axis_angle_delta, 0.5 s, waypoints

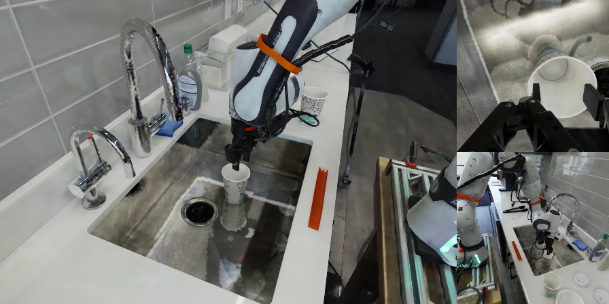R 494 -77 153, -1 -1 -100, 26 97 -1, 52. Camera 307 547 693, 27 -74 -61, -93 -38 4

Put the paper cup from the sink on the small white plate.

position: 0.8 0.3 -0.3; rotation: 0.21 -0.37 -0.91 1.2; gripper: 5.1
